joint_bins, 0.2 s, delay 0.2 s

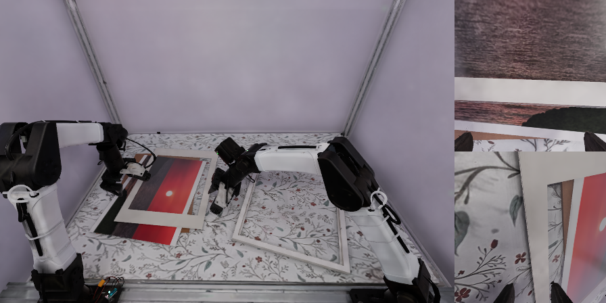R joints 50 134 106 -31 -16 -115, 326 68 43, 10 55 -83, 15 82 56, 29. L joints 1 112 80 -56 -1 94, 368 408 44, 4 2 -100, -100 7 -4, 89. Camera -179 3 650, 77 2 -63, 2 -100 -2

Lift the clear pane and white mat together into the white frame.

128 128 127 128 128 127 85 128 128 129 127 128 129 255
